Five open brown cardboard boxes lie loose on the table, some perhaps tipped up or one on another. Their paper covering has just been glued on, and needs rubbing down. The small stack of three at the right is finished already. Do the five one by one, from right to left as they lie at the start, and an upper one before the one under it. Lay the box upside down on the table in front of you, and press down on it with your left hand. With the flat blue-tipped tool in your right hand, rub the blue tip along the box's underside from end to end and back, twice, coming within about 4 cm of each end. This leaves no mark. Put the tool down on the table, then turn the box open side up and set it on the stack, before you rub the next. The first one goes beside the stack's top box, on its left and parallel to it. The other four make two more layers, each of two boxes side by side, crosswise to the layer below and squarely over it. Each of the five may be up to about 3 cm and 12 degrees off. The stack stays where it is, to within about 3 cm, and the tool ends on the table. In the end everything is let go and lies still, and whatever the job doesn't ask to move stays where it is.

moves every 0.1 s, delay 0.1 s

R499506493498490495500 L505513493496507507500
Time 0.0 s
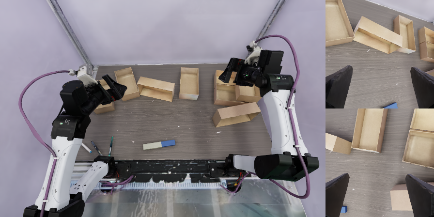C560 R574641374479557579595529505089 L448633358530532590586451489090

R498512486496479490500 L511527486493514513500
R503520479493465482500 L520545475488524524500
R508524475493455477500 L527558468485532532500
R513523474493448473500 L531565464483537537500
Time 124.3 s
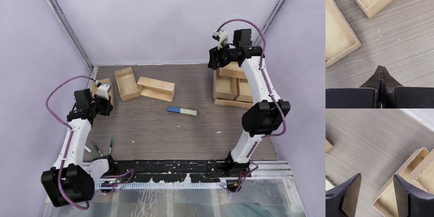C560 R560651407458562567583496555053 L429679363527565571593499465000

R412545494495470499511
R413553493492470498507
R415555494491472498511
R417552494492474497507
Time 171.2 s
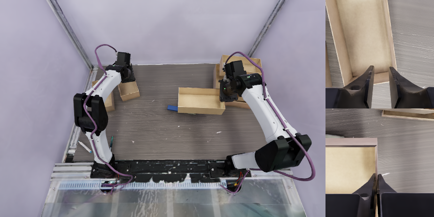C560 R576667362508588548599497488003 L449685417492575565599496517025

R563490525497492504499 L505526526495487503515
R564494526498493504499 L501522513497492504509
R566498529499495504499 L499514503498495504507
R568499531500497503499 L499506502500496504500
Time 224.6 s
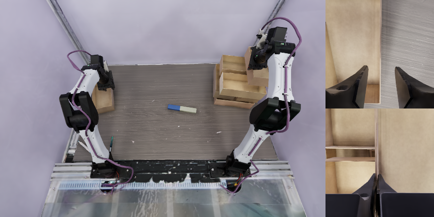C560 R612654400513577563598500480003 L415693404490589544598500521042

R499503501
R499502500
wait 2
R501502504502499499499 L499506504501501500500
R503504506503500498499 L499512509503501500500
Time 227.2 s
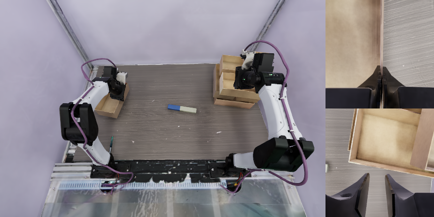C560 R589658374503570572600493503026 L439696383515590541595498469003

R437545471516456492490 L566486436501545499498
R436545470518450491495 L565488437502545499498
R439546469520446490493 L567491441504545498498
R442547468521444489500 L569494445506545497498
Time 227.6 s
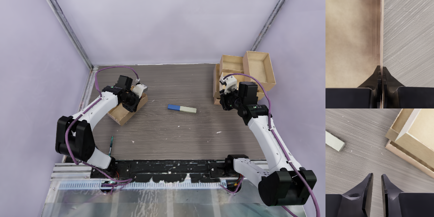C560 R571675361478561576591484539015 L461694363531590530572498431003

R443547467522443489495 L568498446505543497498
R442548466522441489500 L566501447504541498498
R446545467519446491500 L565503450504539497498
R451541468517451492500 L564505451504538496498
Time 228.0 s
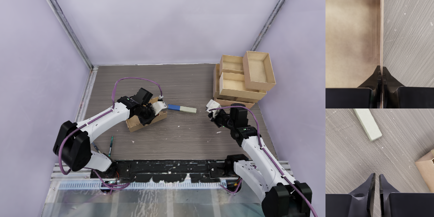C560 R557692349448553567559466573008 L482695343542590514535499406003

R463531475510464495493 L553512461503531497498
R473524480505474497493 L542520469501525498498
R483515487501484499500 L523521482500515499498
R488511490499489500500 L509518492499508500498
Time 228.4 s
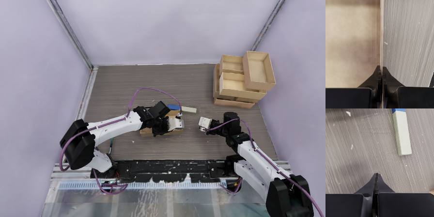C560 R548701343433551554532454583000 L497700328545589501504500400003

R491508491498492501500 L504508498500504499498
R491508491496493501500 L505502501501504498498
R492508490496494501500 L505500501501503498498
R492509490495494501500 L504500501500503498498
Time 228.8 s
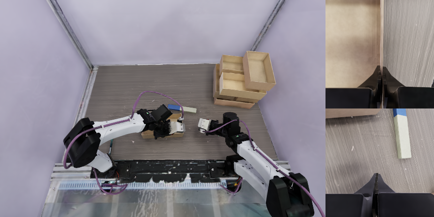C560 R547701343431549553529452583000 L498703327545590500501499400003

R494509491495495501500 L502500501500503499498
R496507493496496500500 L502500500500503499498
R498504495497498500500 L502500499
R499501497 L502500499
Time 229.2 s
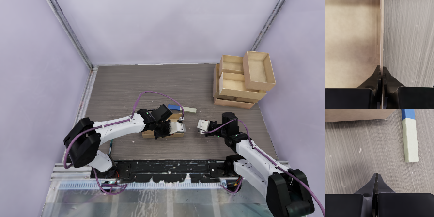C560 R546703341428551548525455586000 L498703327545589500500500400003

R500502498
R501502498
R501502499
hold
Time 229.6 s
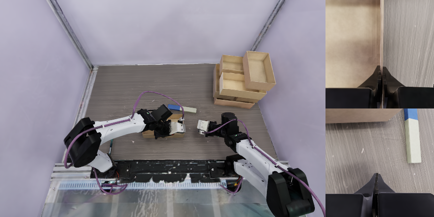C560 R545704341428551547525456586000 L499703327546589499498500400003

hold
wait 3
R497497503505497500500 L502502503501499500498
R494495504510494499500 L504504505502498500498
R489494504516488499500 L504509505502497501498
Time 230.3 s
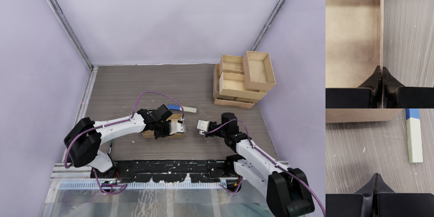C560 R545704340428551546524456586000 L499703327546589499498500400003

R484493505522484499500 L503514505502497502498
R480493505527480498500 L501513504501497502498
R477492505531478498500 L500512502501497503498
R475491505534476498500 L497506500500498502498
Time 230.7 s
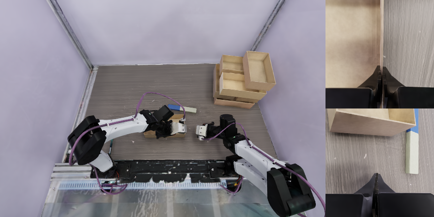C560 R542705340423547543510443582000 L501707328546589499498500400003

R475489506535476498500 L496502499499498502498
R476489508534477497500 L493500497499498503526
R477489510533479497500 L490499495498499504526
R479491508531480498500 L487486495498500504522
